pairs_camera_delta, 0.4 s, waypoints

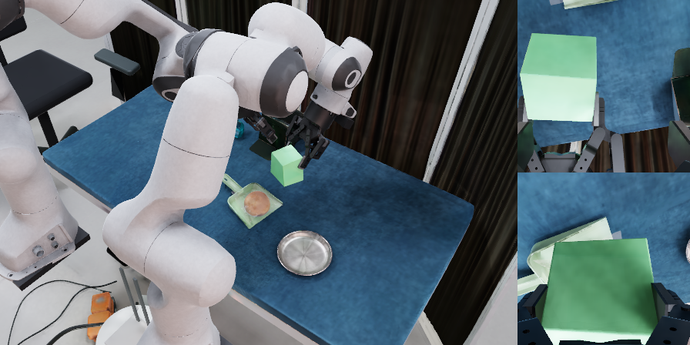R 96 -40 1302, -47 83 31, 49 53 -69, 63. L 9 -106 1237, 44 46 77, -56 -54 63, 85. Camera 1016, 0 -72 -69

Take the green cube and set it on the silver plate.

R: position x=+20 y=+90 z=-80 rotation rx=+2.3 ry=+14.2 rz=+14.3 grip=+1 | L: position x=-18 y=-10 z=-15 rotation rx=+0.2 ry=+0.1 rz=-0.3 grip=+1
